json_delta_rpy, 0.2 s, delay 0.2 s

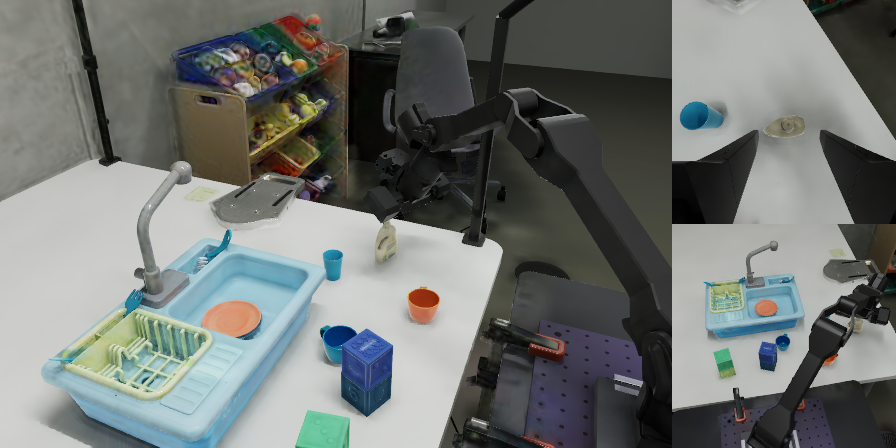R 448 -410 115, 46 -23 -86, -45 -89 0, 58. Camera 174 500 637, 35 -79 -50, -92 -40 0

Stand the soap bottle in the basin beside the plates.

{"arm": {"position": {"x": 3.1, "y": -1.4, "z": -6.5}}}
